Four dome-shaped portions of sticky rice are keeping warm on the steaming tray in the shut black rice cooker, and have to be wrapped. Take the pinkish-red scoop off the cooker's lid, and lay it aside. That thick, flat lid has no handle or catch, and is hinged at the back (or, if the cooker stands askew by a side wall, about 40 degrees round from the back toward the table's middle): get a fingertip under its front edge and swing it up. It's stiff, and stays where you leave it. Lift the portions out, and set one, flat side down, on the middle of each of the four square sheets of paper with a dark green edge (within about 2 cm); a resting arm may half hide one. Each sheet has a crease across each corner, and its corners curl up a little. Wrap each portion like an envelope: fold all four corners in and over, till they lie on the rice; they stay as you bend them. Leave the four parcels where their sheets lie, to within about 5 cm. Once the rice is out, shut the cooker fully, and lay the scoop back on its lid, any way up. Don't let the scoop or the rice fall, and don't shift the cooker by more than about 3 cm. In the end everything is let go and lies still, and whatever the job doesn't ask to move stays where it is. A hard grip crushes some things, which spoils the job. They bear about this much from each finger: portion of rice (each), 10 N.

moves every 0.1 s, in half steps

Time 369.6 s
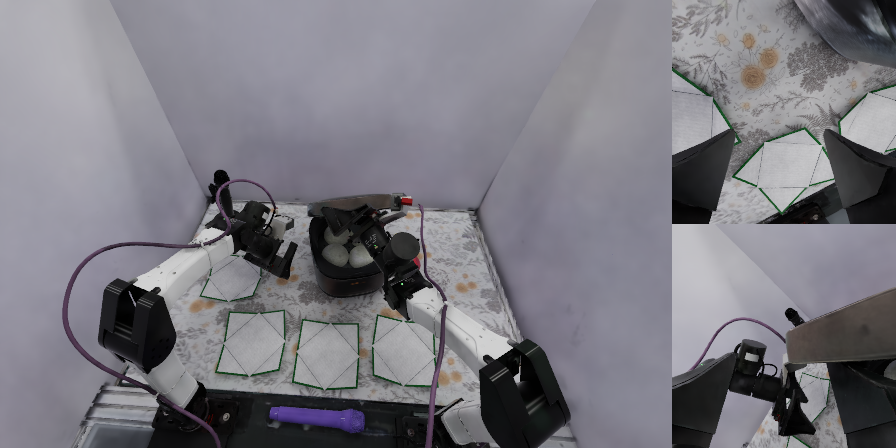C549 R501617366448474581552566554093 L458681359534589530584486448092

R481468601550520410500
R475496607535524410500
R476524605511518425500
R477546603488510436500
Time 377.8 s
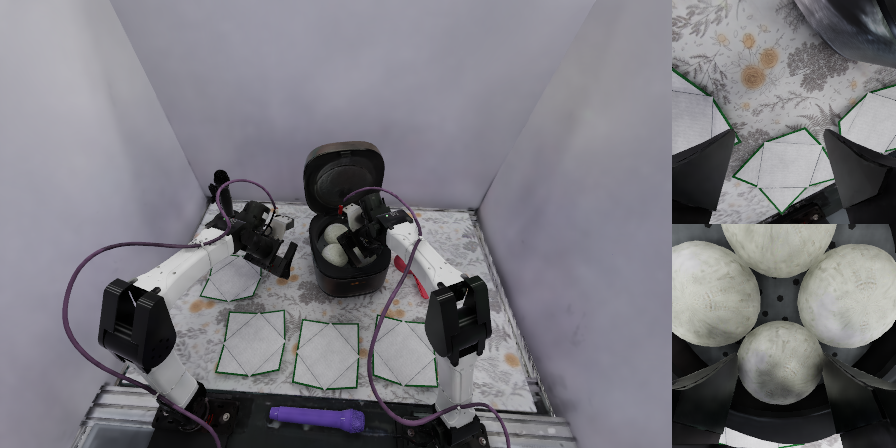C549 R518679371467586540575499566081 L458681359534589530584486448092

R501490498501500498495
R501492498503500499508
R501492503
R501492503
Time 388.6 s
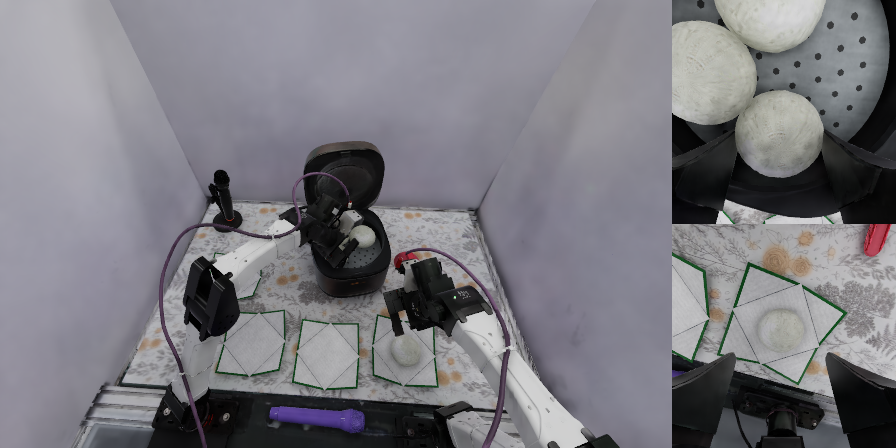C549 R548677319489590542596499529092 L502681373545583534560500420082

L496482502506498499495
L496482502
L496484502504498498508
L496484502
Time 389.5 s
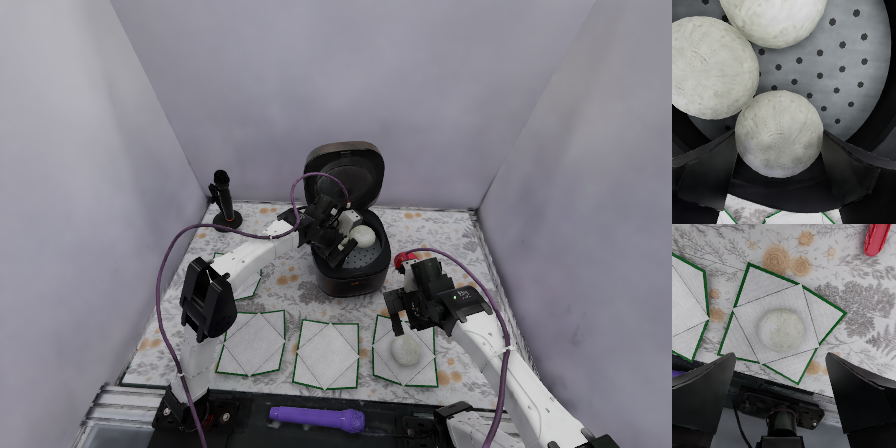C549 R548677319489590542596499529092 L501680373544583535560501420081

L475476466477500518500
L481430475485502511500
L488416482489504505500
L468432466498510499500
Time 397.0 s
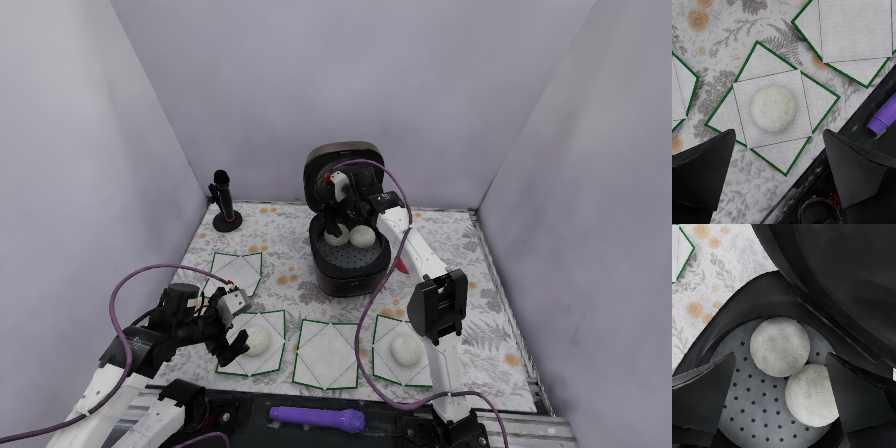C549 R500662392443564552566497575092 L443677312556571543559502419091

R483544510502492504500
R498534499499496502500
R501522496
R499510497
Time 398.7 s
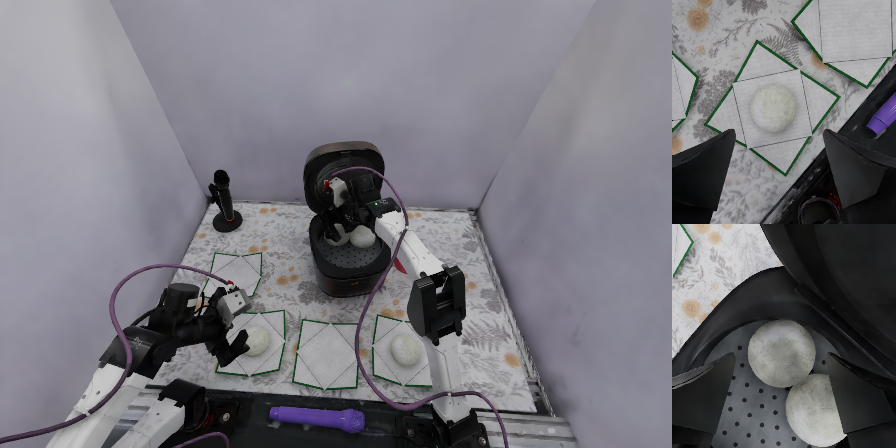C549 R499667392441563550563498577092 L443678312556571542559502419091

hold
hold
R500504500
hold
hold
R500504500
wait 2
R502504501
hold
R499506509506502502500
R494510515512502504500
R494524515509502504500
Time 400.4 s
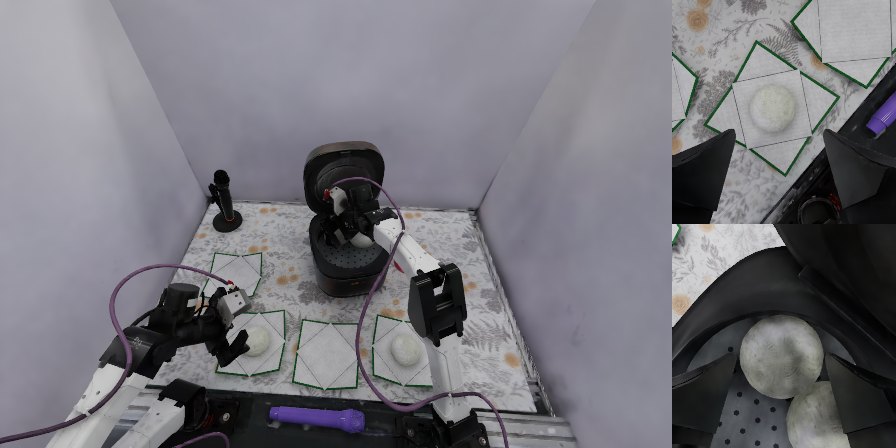C549 R499677392441564550563498577091 L443677312556571542559502419091

R502498504504502501495
R498488506506502502495
R499488504504502501495
R501490506504502501495
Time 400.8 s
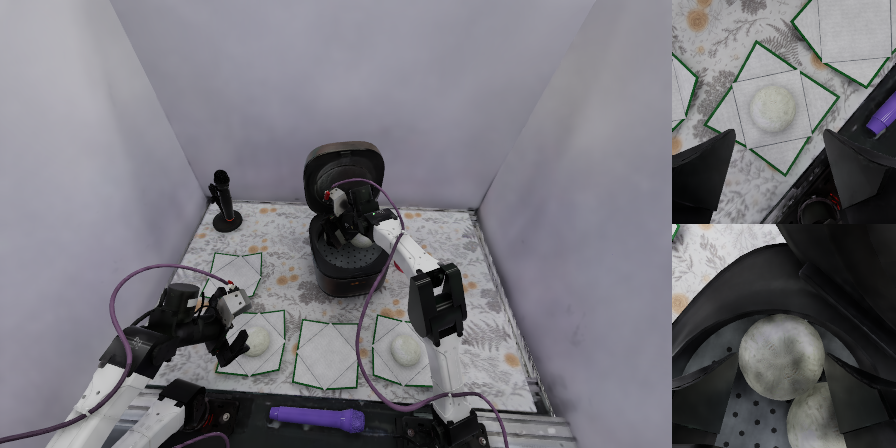C549 R499677392441563550563498577086 L443677312556571542559502419091

R501490506504502501495
R501490506504502501495
R501490503504502501495
R503494502
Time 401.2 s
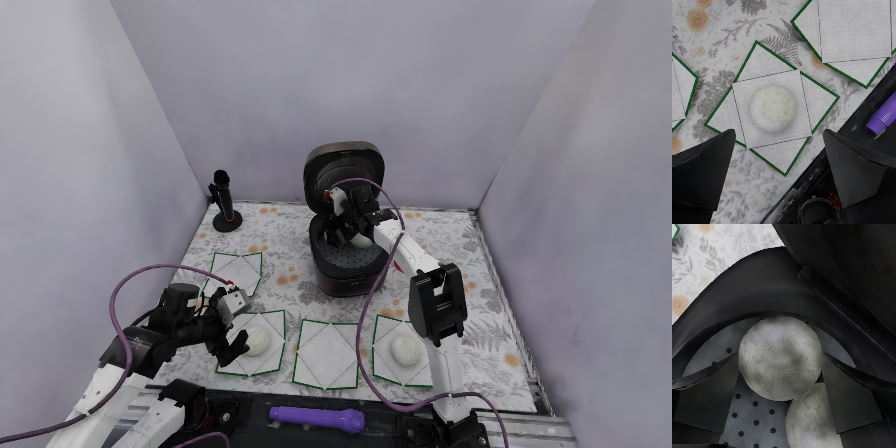C549 R499677392441563551564498577081 L443677312556571542559502419091

R503494502
R501494503
R499494502502500501495
R501496503502500501508
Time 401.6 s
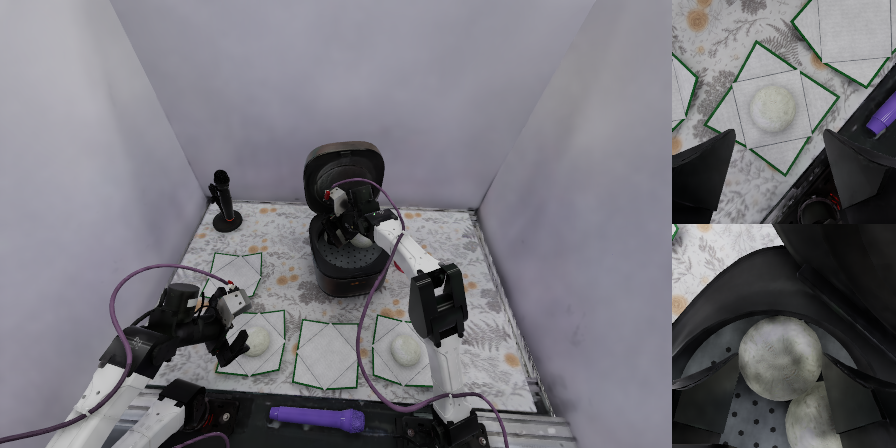C549 R499677392441563551564497577080 L443677312556571542559502419091

R501496503
R499496502
R497496501
R504488483488500496500
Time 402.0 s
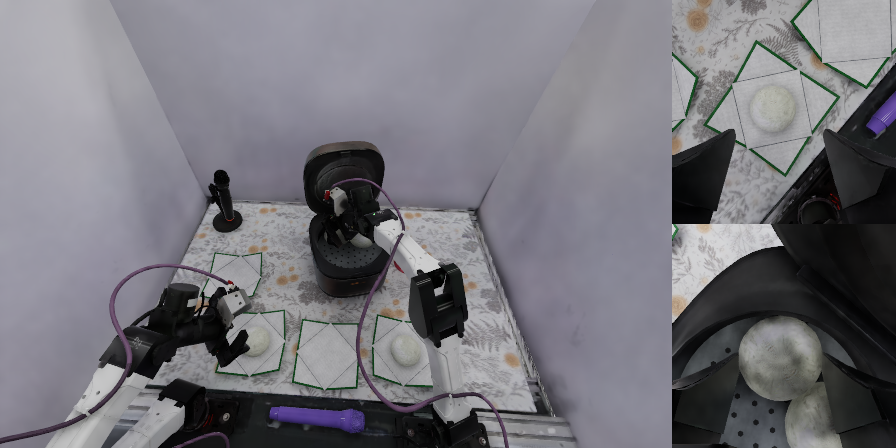C549 R499677392441563551564497577080 L443677312556571542559502419091

R512480465474500492500
R504428469483498493500
R493390483496496499500
R482394446508490503500
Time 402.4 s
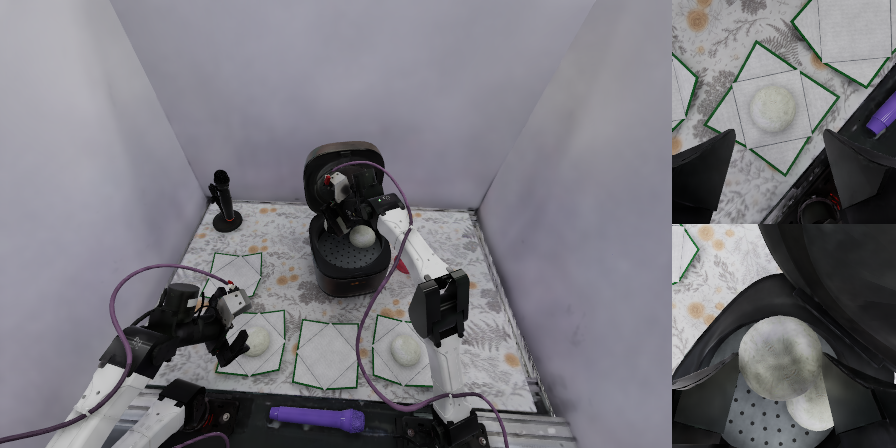C549 R499658391440560553564495577080 L443677312556571542559502419091

R475416402514484507500
R473476345502478501500
R465480325503474502500
R464478331508476506500
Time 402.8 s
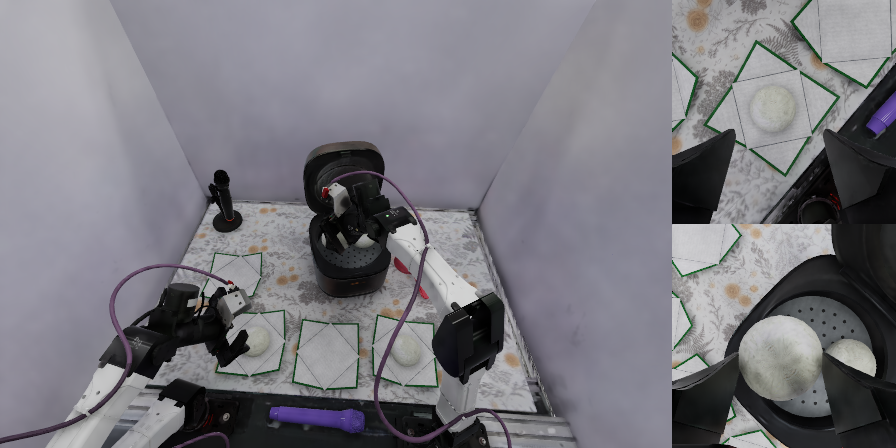C549 R498653367437561548558496582080 L443677312556571542559502419091

R471498339505480503500
R472524347502482501500
R473538357502484501500
R467560368502484504500
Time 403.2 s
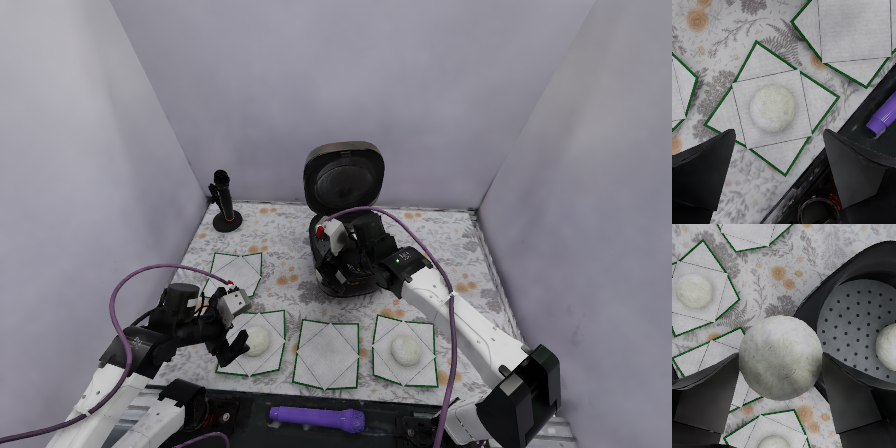C549 R495654339431559542548494588080 L443677312556571542559502419091

R466576377503484507500
R465596393504484508500
R462610403504484508500
R465620424503486507500
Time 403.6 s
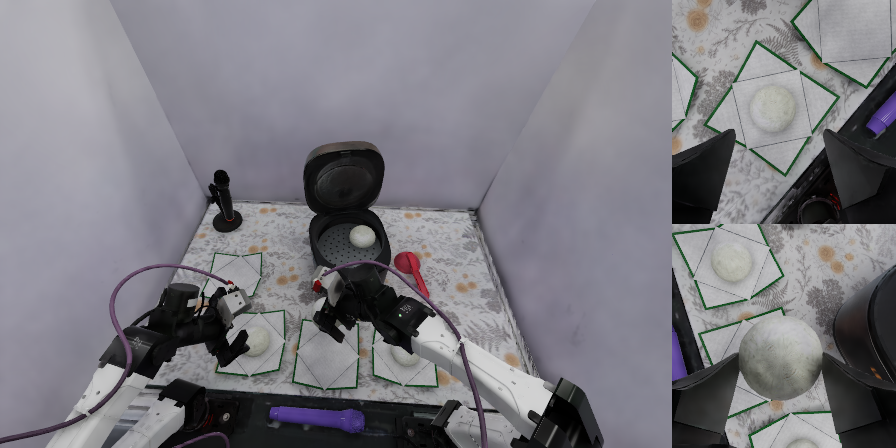C549 R493670317426558534537494593080 L443677312556571542559502419091

R466624440503488507500
R476630468499494502500
R483636486497498498500
R488620499493500495500
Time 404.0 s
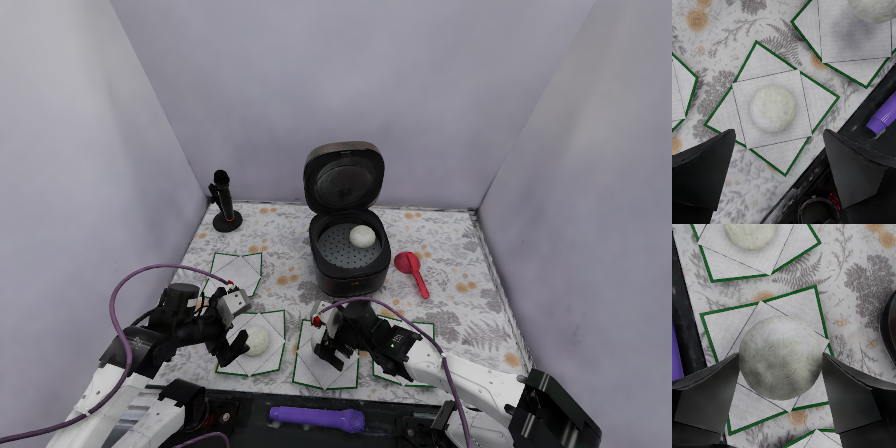C549 R492688309424559529533495594080 L443677312556571542559502419091

R493610500493500493500
R496574492495496494500
R495550489495494497500
R495534489497494498500
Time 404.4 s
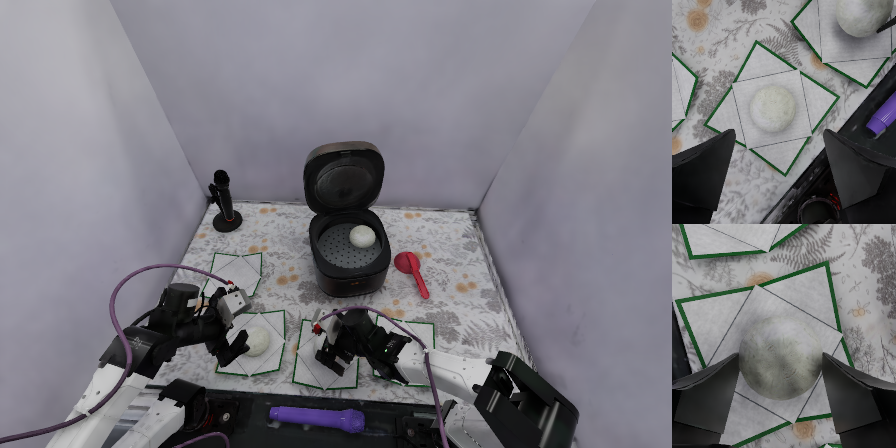C549 R493700308426561529533496594080 L443677312556571542559502419091

R495530489495494497500
R496532488493494495500
R496530488493494493500
R498532489493494493500
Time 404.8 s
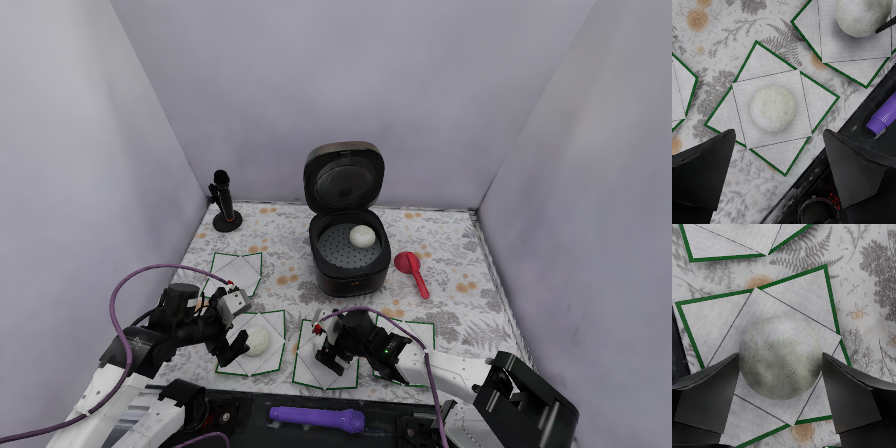C549 R493700309426560529533496594080 L443677312556571542559502419091

R499532487491494492500
R498528489493494493500
R497516491495496497500
R496504495
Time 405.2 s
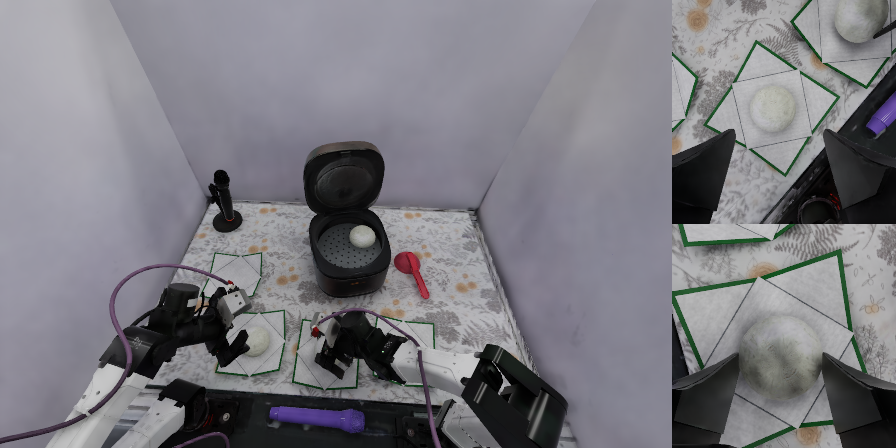C549 R493704307428564526532498595080 L443677312556571542559502419091

R496498499
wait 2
R499496502
R498496503
R498496503
R498496503
R498496503
R498496503
R498496503
R498496503
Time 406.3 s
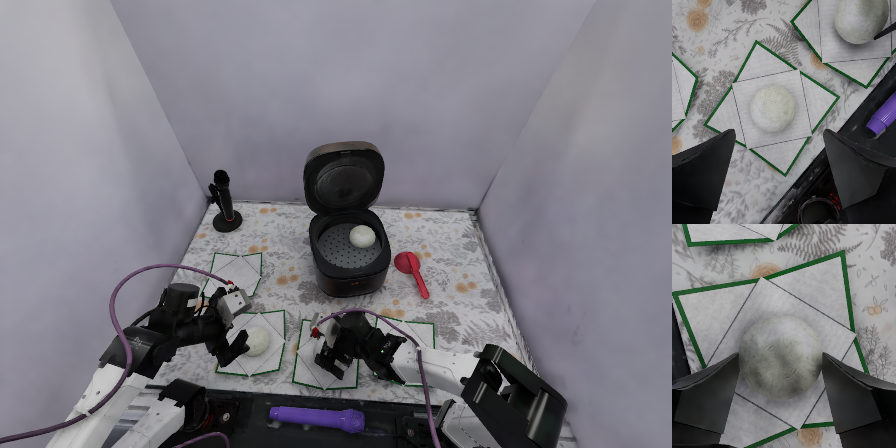C549 R493704307427564525531498595080 L443677312556571542559502419091

hold
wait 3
R499510502502500501500
R496518502503500502500
R499528497502500501500
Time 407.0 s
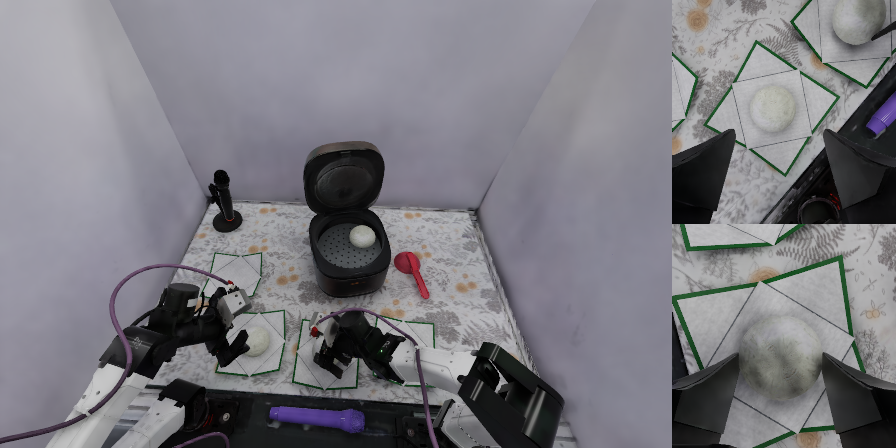C549 R492704308426563526531498595080 L443677312556571542559502419091

R506536492499500497500
R511532488498500496514
R514526487498500496508
R512520489498502496505
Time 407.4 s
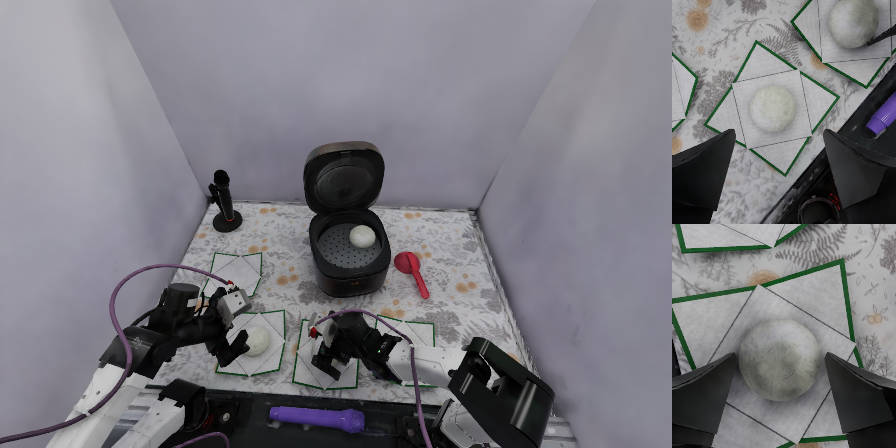C549 R491705308426562526531497595089 L443677312556571542559502419091

R516522487496502495500
R519526484495502494500
R520526485495502494500
R519526486495502494500
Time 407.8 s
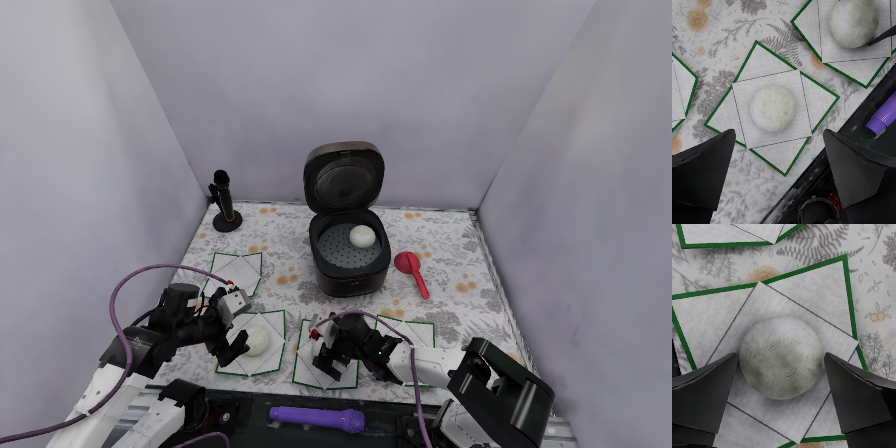C549 R491706308426562526531497595089 L443677312556571542559502419091

R521488483492502490504 L536470557511486495500
R523450482490502486500 L572440613522472489500
R524410483491502489500 L607428645525466485500
R518378491495502494500 L620420661527458482500
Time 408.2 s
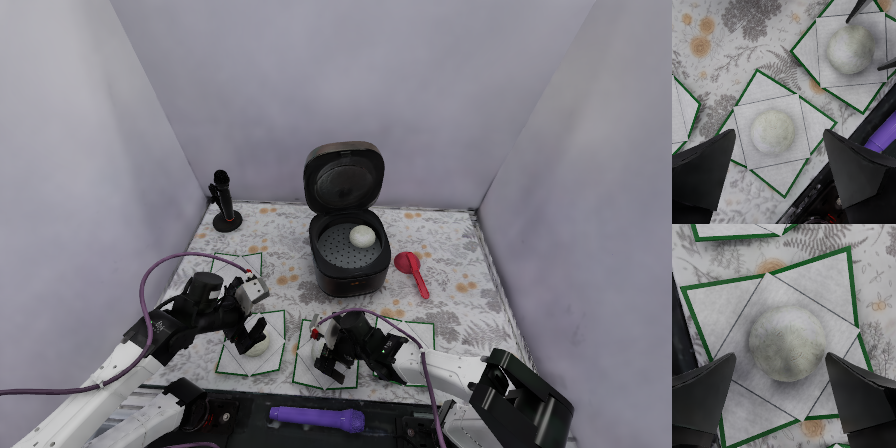C549 R494700305428565524530499595092 L455676321556571543560501420091

R540376516498510499500 L618420660527456482500
R569392533498518499500 L615420653525456481500
R614444550497530498495 L616420649525460481500
R640484558497536498495 L614426645524462483500
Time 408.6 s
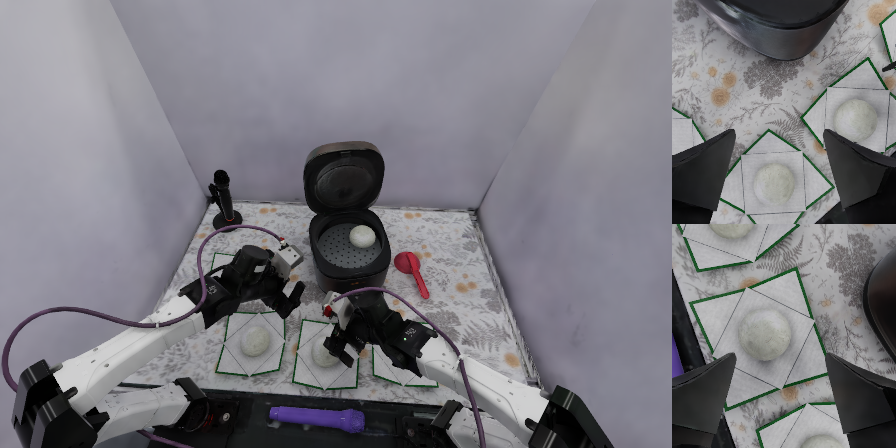C549 R503684313429562535542497591089 L473671340551567554571503429091

R652508559497540498495 L613436642521462483500
R653522557495540497495 L613442639520462485500
R642508579500542500495 L613450639520462485500
R632492604506542502495 L611458635519464486500
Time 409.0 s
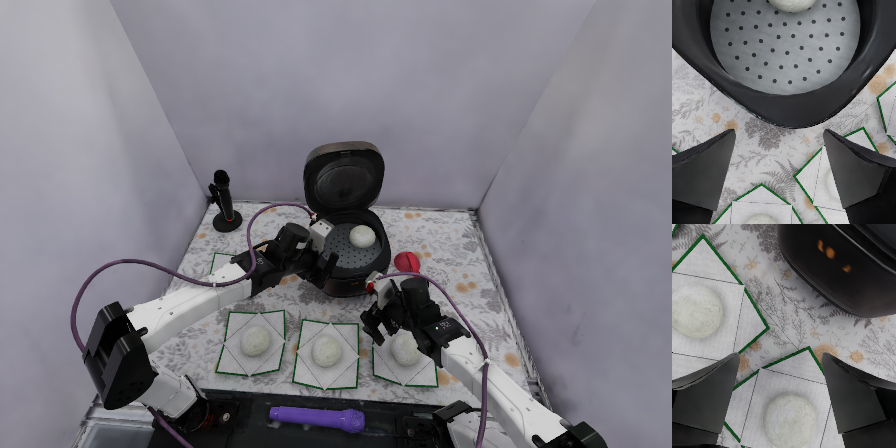C549 R527685327443562553566497575083 L492668358546563562579503439091

R628490618506544502495 L603474629516464491500
R623488631509548501495 L597486623512464496500
R618480642512552501495 L597488620511466498500
R616478649512556501495 L594492617511466498500
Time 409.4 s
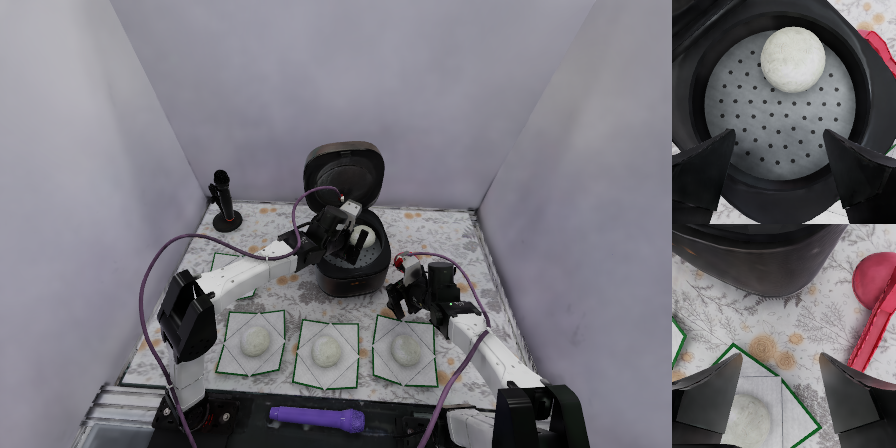C549 R547689345459564565584498554077 L511668377540559570586503448091

R614478652510558500495 L587482606513470495500
R614480652507558500495 L579474596517474490500
R598476636509550501495 L551486567515480489500
R585474622510544502495 L531498546515486489500
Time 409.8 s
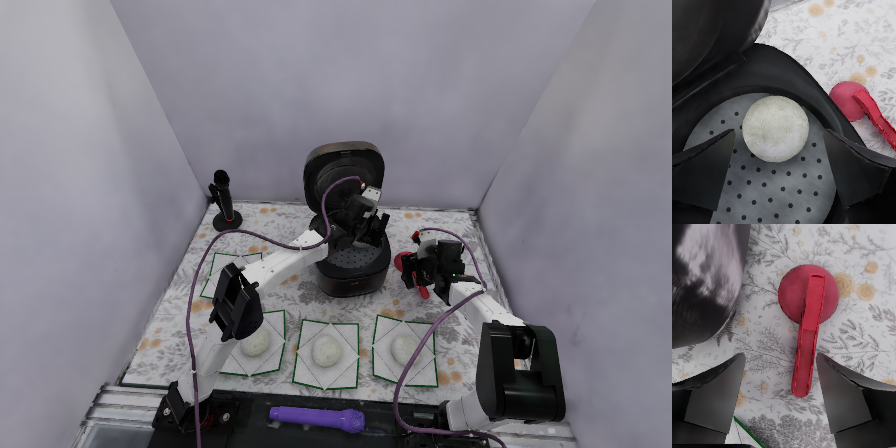C549 R562690367477564573595497532071 L525669390538554576589501455091

R561480591512532501495 L498504520509488494500
R545488568512522501495 L485492514508490496500
R521508529504512501495 L483490510507490497500
R505522503499504502495 L488472511509490497500
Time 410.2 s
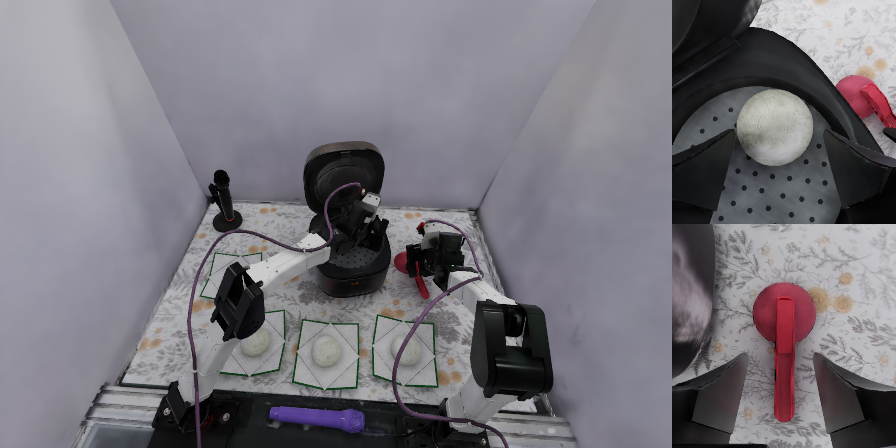C549 R566692375482563576597498524065 L525675390536556575589502455091

R501514498 L494456513512492494500
R505510496 L494452513513492492500
R507506497 L493452514513492492500
R507502500 L494452513513492492500
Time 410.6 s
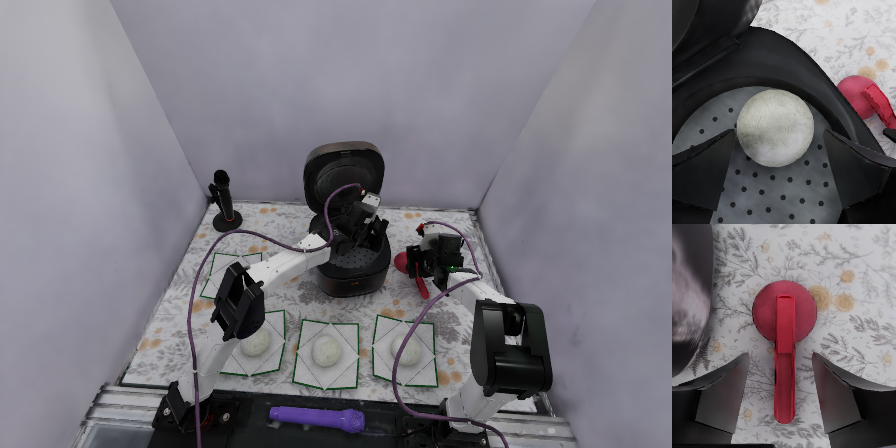C549 R566693374482563576597498524063 L525675390536555575590502456091

R508504498 L495452511512492494500
R508504498 L495456507509494494500
R507502500 L495462504506496495500
R507502500 L496472502505498496500
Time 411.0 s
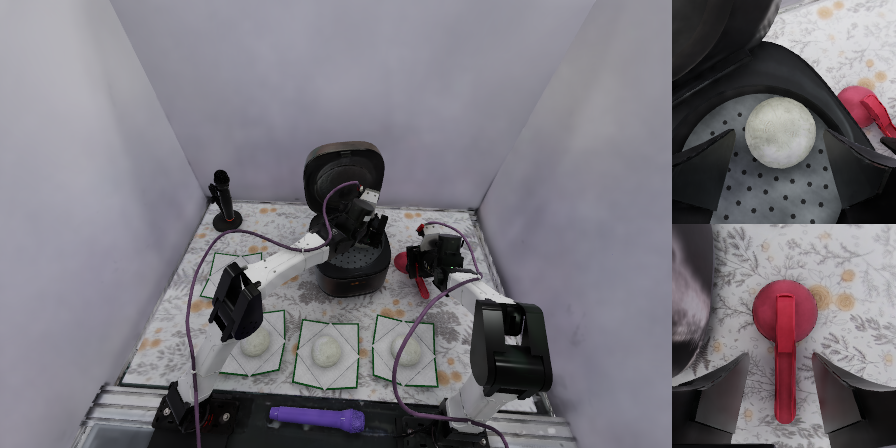C549 R566693374482563576597498524063 L524670391535551579591502459091

R504500501 L500486500
hold
L501512498
L500514500
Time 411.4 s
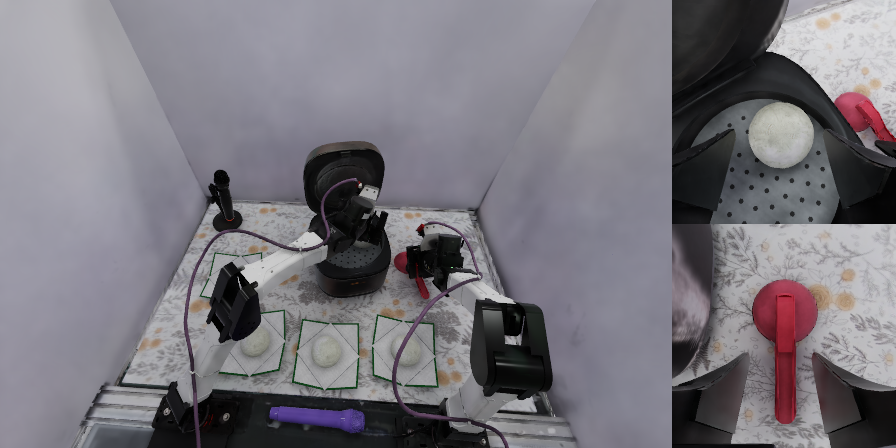C549 R566693374483563576597498524063 L524667392535549580591501459091

L500516500
L501514498
L501514498
L501514498
L500514500
L501514498
L501514498
L501512498
L500512500
L500512500
L501512498
L501512498
L501512498
L502508504502500497500
L506504509507500490500
L504520508506500492500
L505522506506500492500
L504518505506500495500
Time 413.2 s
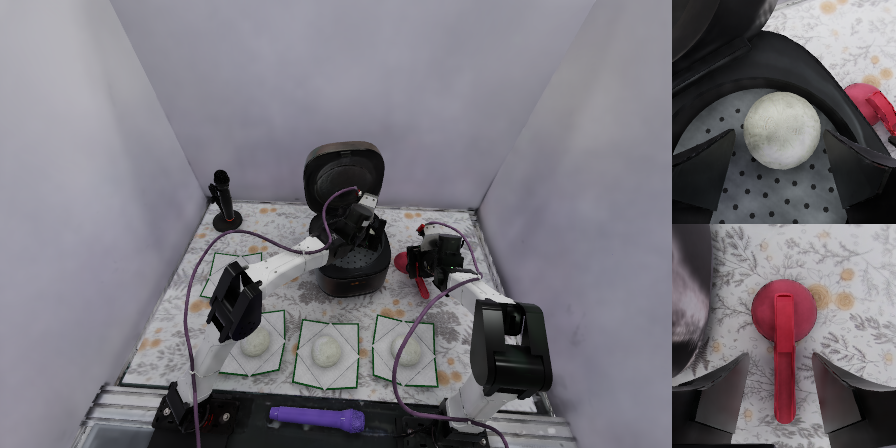C549 R566693374483563576597498523063 L523675391534551579591502459091

L502518504503500495500
L503504507503500495495
L504490508505500493495
L506484509507500493495
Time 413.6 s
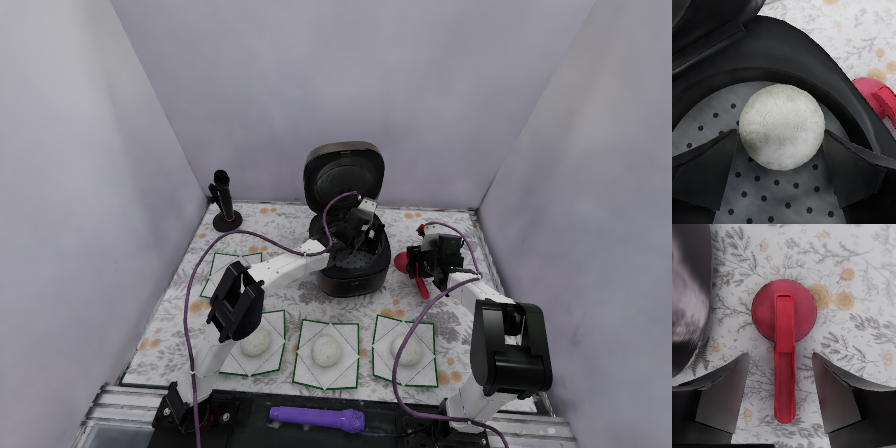C549 R566693374483563576597498523063 L523679390534552578591502459087

L504484508506500495495
L504486508506500495495
L503486507506500495495
L503486507505500496495
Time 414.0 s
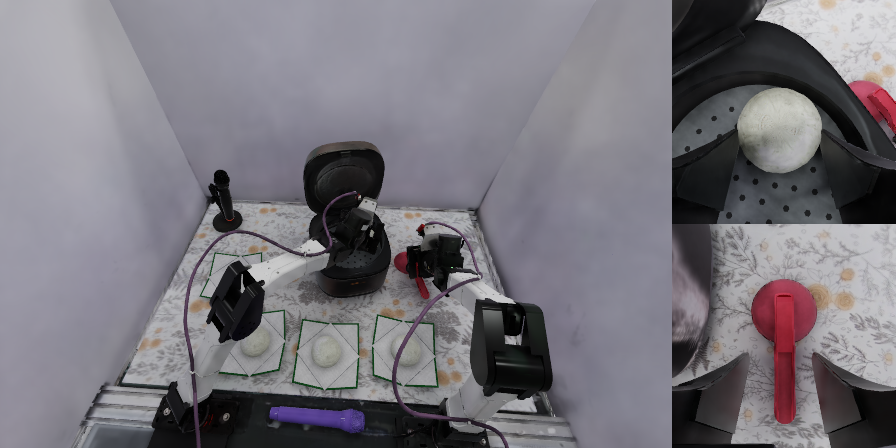C549 R566693374483563576597498523063 L524678391535551579591501458081

L499488504
L498486503
L498488503
L498488503
L498488503502498497495
L498488503502498497495
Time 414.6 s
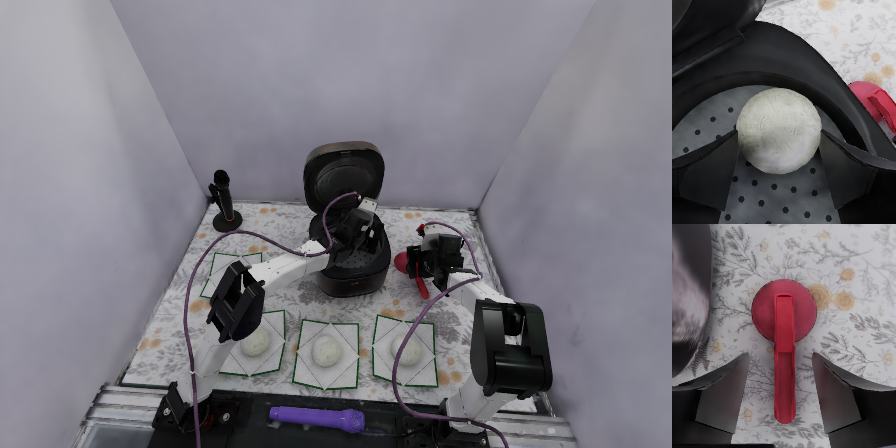C549 R566693374483563576597498523063 L524678391536550579591501458079

L498488503501500498495
L498488503501498498508
L498488503
L488466492497500505500
